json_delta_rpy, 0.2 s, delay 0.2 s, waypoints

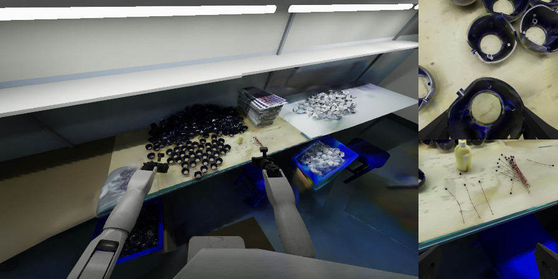R 600 -292 197, 79 -9 -60, -1 -99 13, 89. L 591 419 77, 49 -6 -87, -13 -99 0, 64. Base. Camera 157 62 913, 65 0 -76, 0 -100 0

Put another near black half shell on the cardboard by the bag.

{"right": {"position": {"x": 0.0, "y": -0.1, "z": 0.0}}, "left": {"position": {"x": -30.1, "y": 50.0, "z": -5.0}, "rotation": {"roll": 0.5, "pitch": -0.5, "yaw": -0.3}, "grip": 0.66}}
